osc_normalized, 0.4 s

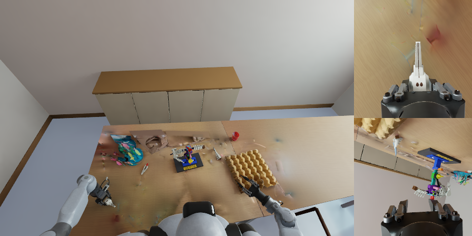R 347 -338 214, 78 61 -12, -62 74 -26, 47. L 290 539 42, -9 -10 -99, -84 54 2, 38. Camera -54 53 1290, 66 -1 -75, -4 -100 -2

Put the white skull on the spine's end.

[0.000, 0.000, 0.000, 0.000, 0.000, 0.000, -0.06, 0.109, -0.161, 0.144, 0.188, -0.145, -0.187, 1.00]
